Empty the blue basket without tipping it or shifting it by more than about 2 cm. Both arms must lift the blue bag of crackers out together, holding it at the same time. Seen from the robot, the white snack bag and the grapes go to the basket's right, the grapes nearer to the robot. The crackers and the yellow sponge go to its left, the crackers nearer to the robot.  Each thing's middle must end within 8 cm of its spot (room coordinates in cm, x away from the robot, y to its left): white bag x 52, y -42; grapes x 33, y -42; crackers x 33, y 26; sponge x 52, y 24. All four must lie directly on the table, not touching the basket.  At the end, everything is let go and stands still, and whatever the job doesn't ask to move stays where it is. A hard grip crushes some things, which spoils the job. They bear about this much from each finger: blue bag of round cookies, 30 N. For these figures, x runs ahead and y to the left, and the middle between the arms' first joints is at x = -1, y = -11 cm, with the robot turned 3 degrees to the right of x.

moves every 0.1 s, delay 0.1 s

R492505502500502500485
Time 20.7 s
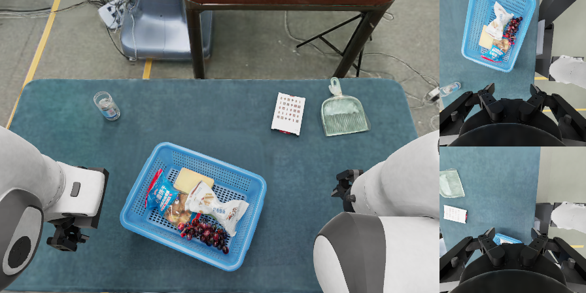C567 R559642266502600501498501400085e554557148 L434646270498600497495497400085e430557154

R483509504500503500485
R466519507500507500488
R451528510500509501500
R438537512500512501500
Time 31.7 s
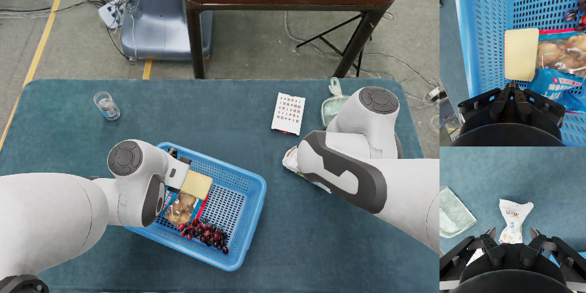C567 R574689315502600502454502411080e562558219 L464707314510596525464527411001e441562231

R494473494498499503500 L499507503
R494489494497499503500 L499505503
R494499495497499503500 L508504499
R494503496497498503500 L517504495500501500499
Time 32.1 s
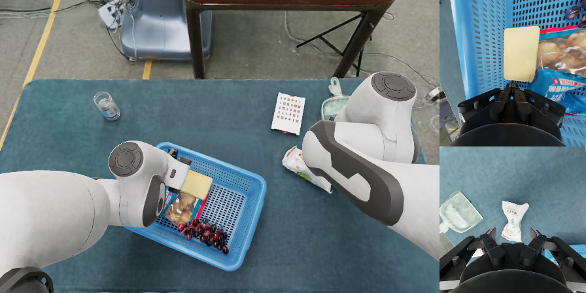C567 R574679314503600502453503412080e560555212 L464708314510596525464527411001e441563232

R494503496497498503500 L527503491500503500499
R494503496498498503500 L534503488500504500499
R495503498498499503500 L535503486500506500499
R498502499 L532503487500507500499
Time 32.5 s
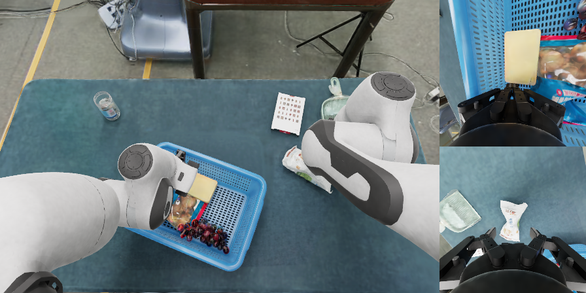C567 R572680313502600501454501411080e560555212 L471708312512596525459528413001e443563232

L528502488500509500499
R502501501 L526501489500511500499
R502501502 L524500491500515501499
R502500502 L522500492500517501499
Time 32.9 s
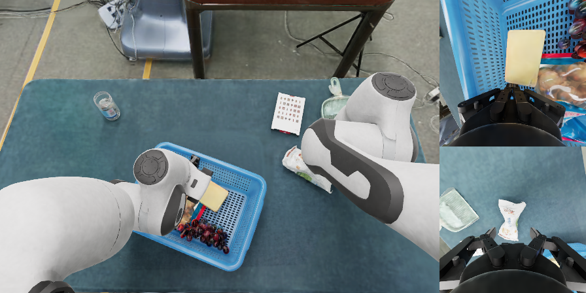C567 R572680312500600500454500411080e560555212 L482709308515596523450528418001e445564232

R501500503 L519500493500517501499
R500500503 L516501495500516501499
R500500502 L509493497499511501499
L504484498499507501499
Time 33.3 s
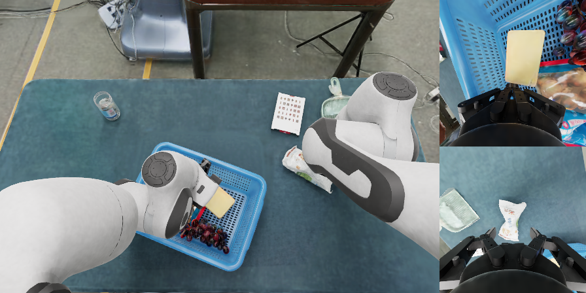C567 R572680313500600500454500411080e561555213 L488708306518596522438529427001e444563232

L501478496499504501499
L500473493499502501499
L503476483
L506481474498501502499
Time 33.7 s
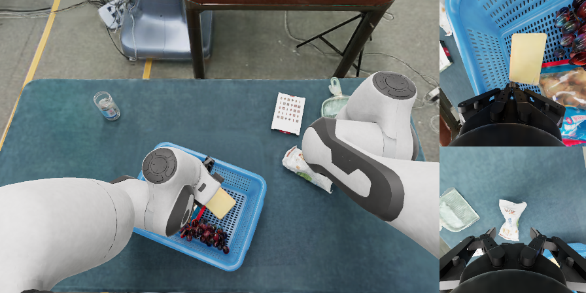C567 R572680313500600500454500411080e561555213 L489704307520595522437530428001e443562231

L506488467498501502499
L507493465498500502499
L504494472498498502499
L500494480498498501499
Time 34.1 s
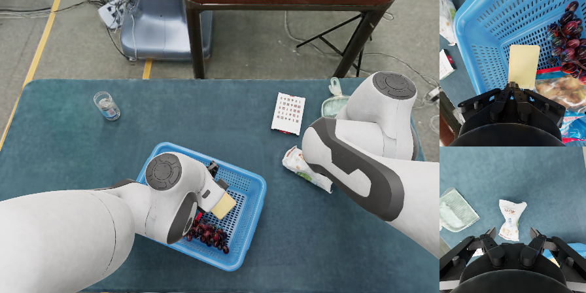C567 R572680313500600500454500411080e561555213 L493702302520596521435529430001e444560227

L497493488499497501499
L494494492499497501499
L494494492499497501499
L494495492499497501499
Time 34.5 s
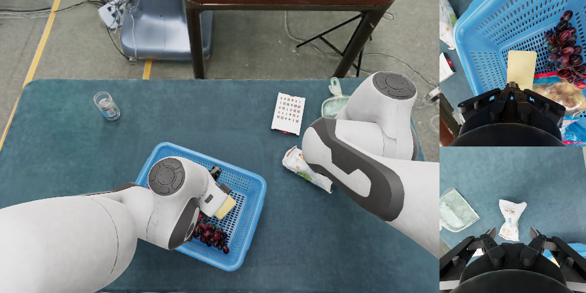C567 R572680313500600500454500411080e561555213 L494702300520596521435529430001e444559225

L495495493
L496496495
L498497496
L499499498
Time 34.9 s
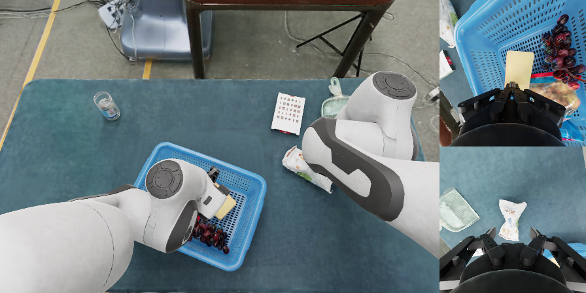C567 R572680313500600500454500411080e561555213 L492701298519596521437528428001e444558223

hold
L501502500
L501502501
L501502501
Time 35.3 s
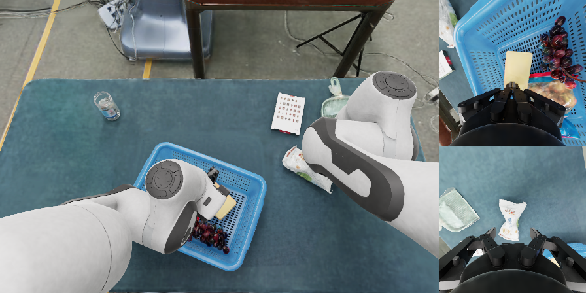C567 R572680313500600500454500411080e561555213 L492700297518596520436528428001e444558222

L501502501
L501502501
L501502501
L501502501
L501502502
L506502497498501502540
L510503493496502504540
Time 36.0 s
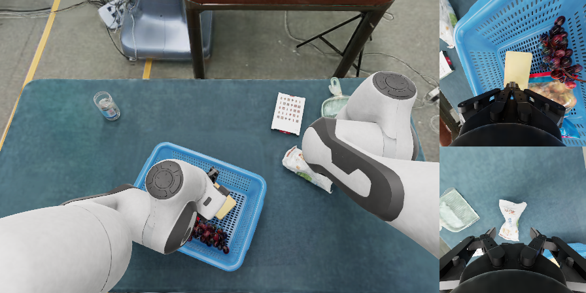C567 R572680313500600500454500411080e561555213 L492700297518596520436527428003e444558222

L517503487493504507540
L522501484491505508540
L521499486491505508540
L518498489493504507540
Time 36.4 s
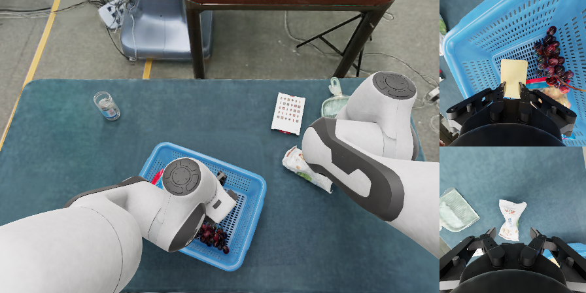C567 R572680313500600500454500411080e561555213 L496702292512599512431517429035e447558221

L511498496496502504540
L506498501498500502536
L502507504499500501527
L501514505499500500518
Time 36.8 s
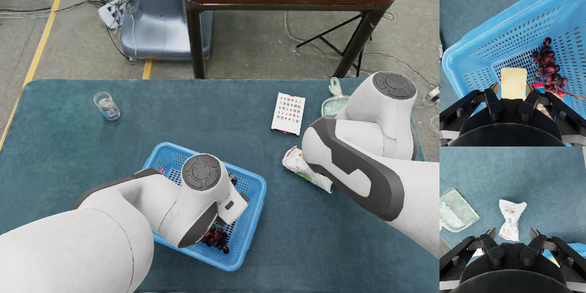C567 R572680313500600500454500411080e561555213 L499702290508599508429511431071e448558220

L502522505499500500509
L504527505
L505528505
L505528504
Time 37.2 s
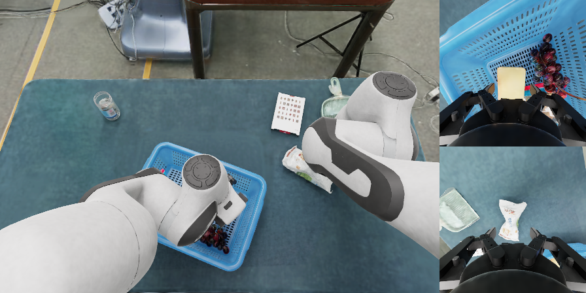C567 R572680313500600500454500411080e561555213 L498706289506600506429508430085e450560223

L506520504
L506512505
L506505506
L506501507503500498500
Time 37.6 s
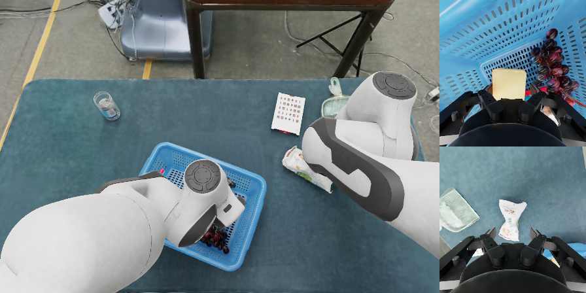C567 R572680313500600500454500411080e561555213 L498712289506600505429508430085e452563228

L506500507503500498500
L505501504
L503502502
L501502501
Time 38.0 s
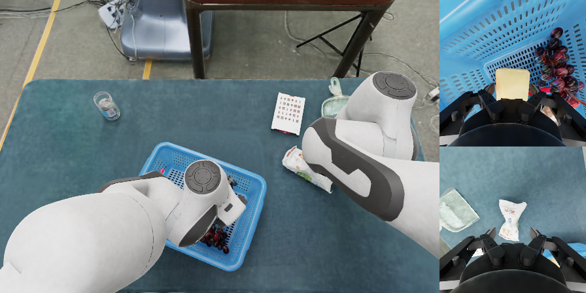C567 R572680313500600500454500411080e561555213 L499712290507599507429510431085e452563228

hold
hold
hold
hold
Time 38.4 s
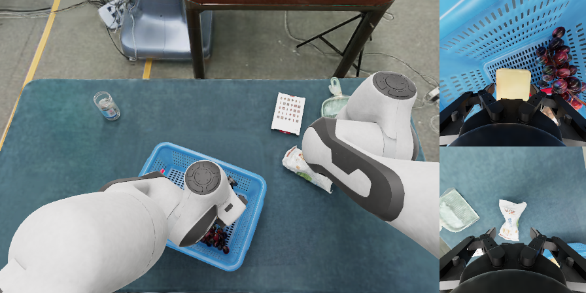C567 R572680313500600500454500411080e561555213 L499712290508599507429511431085e452563228

hold
R500499500500500500488 L500498500500500500460
R500499500500500500488 L500497500500500500460
R500499500500500500490 L500496499500500500460
L500496499499500500460
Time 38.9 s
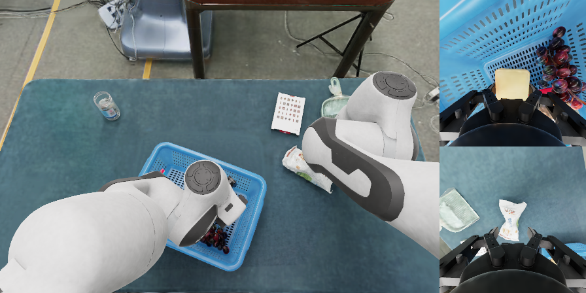C567 R572680313500600500454500411068e561555213 L499712291508599508429511431063e452563228

L499496498499500500460
L499497498499500501460
L498486498499500501460
L496476497499500501460
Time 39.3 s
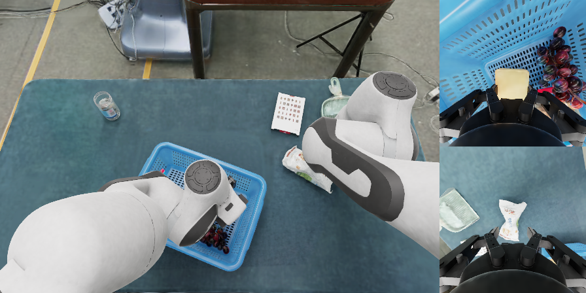C567 R572680313500600500454500411068e561555213 L499712291508599508429511431060e452563228

L495456497
L494439496
L493420495
L491408493
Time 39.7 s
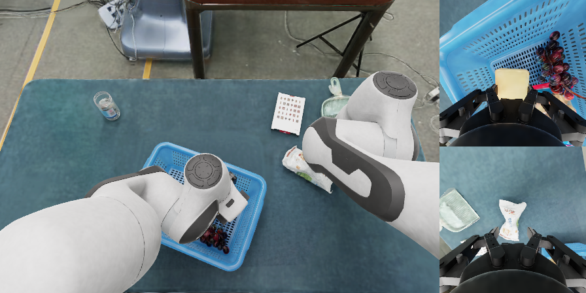C567 R572680313500600500454500411068e561555213 L500703292507599508430511430060e449559222

L480414493
L470425494
L452448498
L437467500498502499490
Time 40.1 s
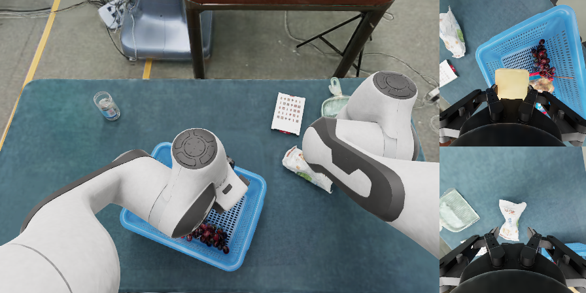C567 R572680313500600500454500411068e561555213 L496680294507599510430511429060e442552207

R493500494499499500500 L422485504497502499490
R487500488498499501500 L413495505497502499490
R473498475497497502500 L410499506497503499490
R461497464496496502500 L412500506497503499490
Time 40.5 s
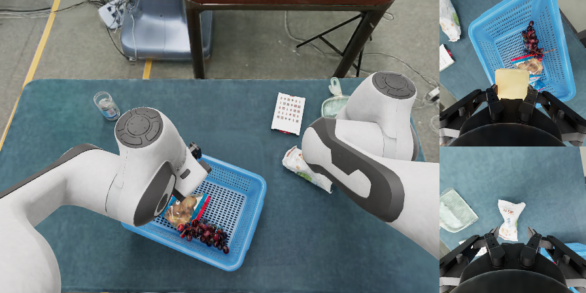C567 R571680311500600498455498411068e560555212 L473674300506599510431511429060e436550201

R449495453495495503500 L415499506497503498490
R443494446494495503500 L418498507498503498490
R442493442494495503500 L419497509498503498490
R442493441494496503500 L420497511498503498490
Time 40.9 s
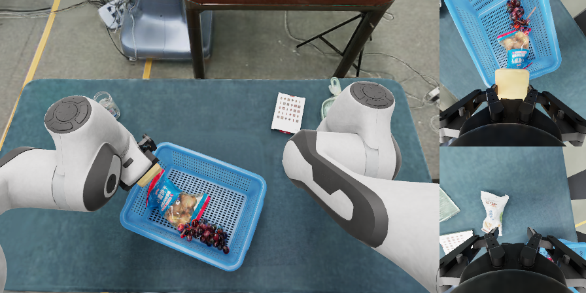C567 R557680300497600491459491409068e557553205 L445675306505599509431510428060e432550201

R443493441494496503500 L422499514498504497490
R444494442494496503500 L423502517497504497490
R442496446494495503500 L433514516497504497490
R439498450494495503500 L443525516497503497490
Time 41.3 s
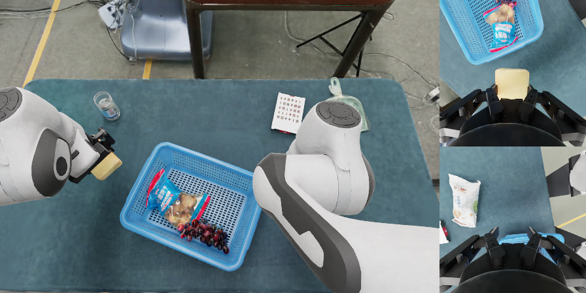C567 R540678284494598483464482408068e552550196 L419674310505599510431510429060e428551205

R435501458495496503500 L462545512497503497490
R431504465497497502500 L476560510498504497490
R428508474 L490574508499504498490
R426512481 L498582506499503498490
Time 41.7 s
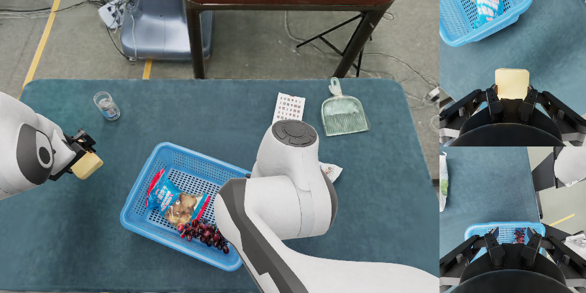C567 R520678271493597477469476408068e549550190 L405685313505600508431510429060e426555216

R430515491 L502572505499503498490
R434518499 L503560505499503498490
R446516506 L503542506500503498490
R456515509500502503500 L502528507501502497490
